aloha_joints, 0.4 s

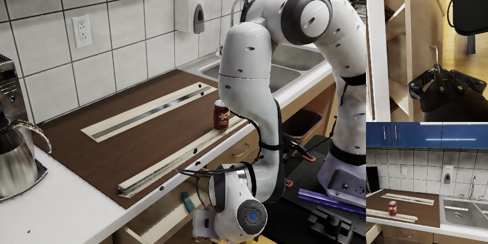R joints 49 43 18 -130 -83 130 54, 251 349 72, 54 -30 -79, -82 1 -57, 7. Camera -171 959 881, 56 -67 -50, -77 -64 0
[0.851, 0.755, 0.308, -2.263, -1.444, 2.266, 0.946, 0.08]

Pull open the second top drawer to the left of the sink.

[0.825, 0.739, 0.329, -2.283, -1.408, 2.311, 0.915, 0.00]
